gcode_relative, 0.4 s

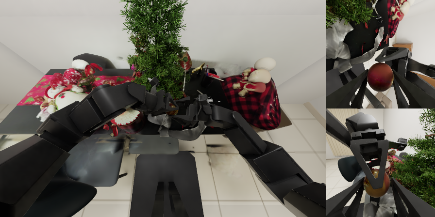R 400 -15 234, 19 98 -1, 98 -19 0, 60. L 399 -10 236, 7 -77 -64, -12 -64 76, 53. Base. Camera 220 22 559, 49 0 -87, 0 -100 0

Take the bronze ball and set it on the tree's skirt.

T1 G91 G1 X-1.0 Y1.1 Z0.6 A-0.1 B-0.2 C0.3 S46.6
T2 G91 G1 X-0.8 Y-0.1 Z-0.3 A0.1 B0.1 C0.2 S48.0
